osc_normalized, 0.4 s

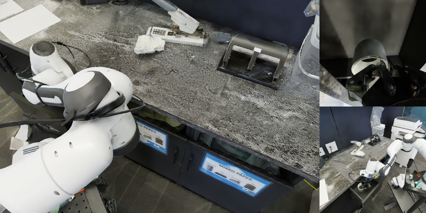R 141 618 -60, -25 38 -89, -86 -51 3, 11. Camera 284 -221 757, 27 51 -81, 88 -47 0

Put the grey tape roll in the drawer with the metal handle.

[0.015, 0.011, -0.189, 0.000, 0.000, 0.000, 1.00]
